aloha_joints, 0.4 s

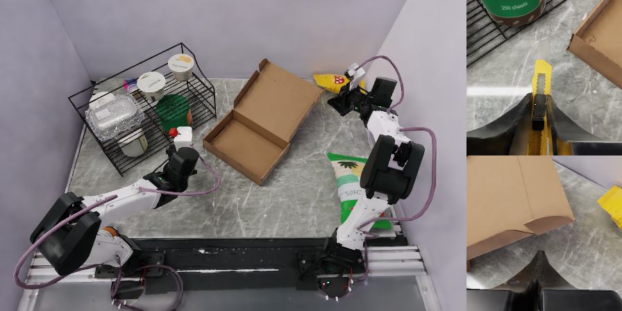R joints -19 110 82 -5 -51 -26, 512 -354 173, 75 56 -35, 59 -81 -1, 0. L joints -41 77 36 5 -36 -22, 316 149 113, 89 2 -46, 2 -100 -1, 18. Camera -181 21 963, 51 -3 -86, -2 -100 2
[-0.717, 1.339, 0.620, 0.094, -0.635, -0.386, 0.21, -0.334, 1.928, 1.424, -0.084, -0.882, -0.449, 0.00]

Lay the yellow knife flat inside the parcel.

[-0.895, 1.847, 1.222, -0.395, -0.987, -0.868, 0.00, -0.334, 1.928, 1.424, -0.084, -0.882, -0.449, 0.00]
